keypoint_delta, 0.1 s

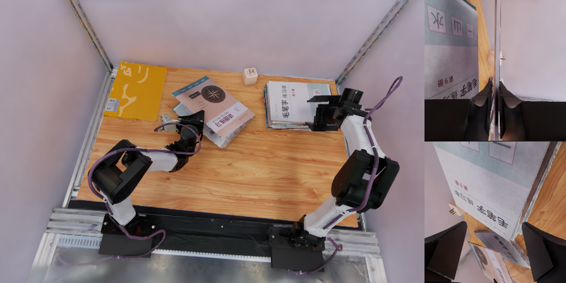R 417 789 491, 0 80 60, 1 60 -80, 83. L -33 789 477, 4 22 97, 16 -96 21, 5. Camera 921, 2 91 41, 100 -2 0

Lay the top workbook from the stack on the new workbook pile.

R498519497504527484497508461 L509504509483497500484487503
